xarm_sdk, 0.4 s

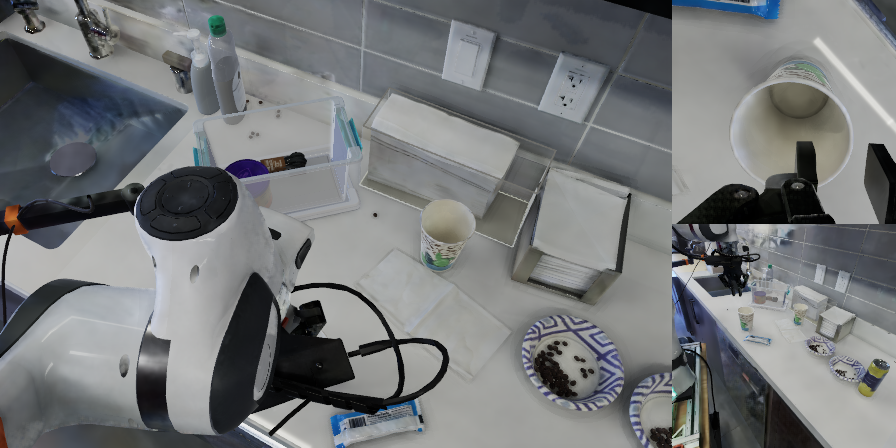R 280 258 212, 11 0 -99, -88 47 -10, 28. Camera 156 31 851, 40 40 -83, 71 -71 0
arm.set_servo_cartesian([279.8, 258.1, 212.3, -174.4, 2.7, -118.1])
arm.set_gripper_position(271)

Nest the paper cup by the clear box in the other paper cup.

arm.set_servo_cartesian([271.8, 274.0, 180.0, -172.0, 1.1, -106.2])
arm.set_gripper_position(273)
